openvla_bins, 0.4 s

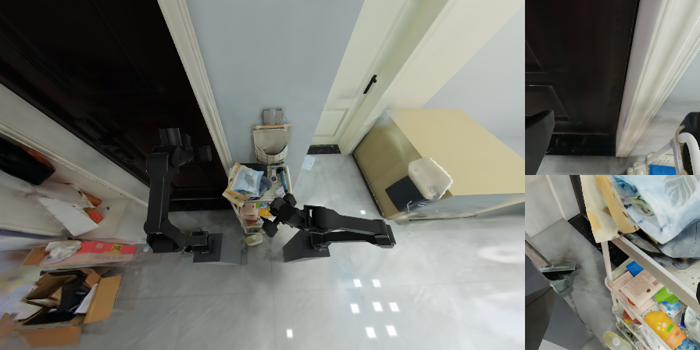R 27 154 644, -64 -5 77, 61 -63 47, 86. L -313 -103 682, -3 -27 96, 100 -6 2, 86. Camera 1094, 0 -53 -85

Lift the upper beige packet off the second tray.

127 142 126 128 121 121 255 128 128 128 128 128 128 255
